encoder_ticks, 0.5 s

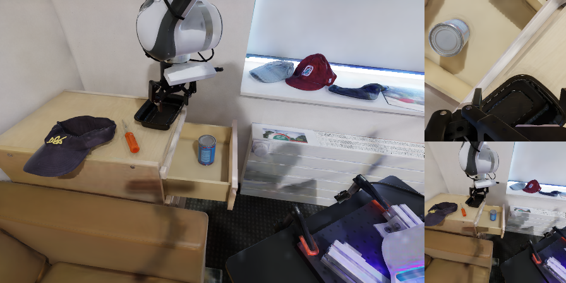R joints 34 39 -11 -100 13 145 6, 637 272 107, 9 3 -100, -14 99 2, 89. Camera 62 429 478, 66 -36 -66, -43 -90 6
2433,2496,1918,906,2190,3697,2115,89

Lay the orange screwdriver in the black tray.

2493,2554,1910,1031,2168,3614,2224,89
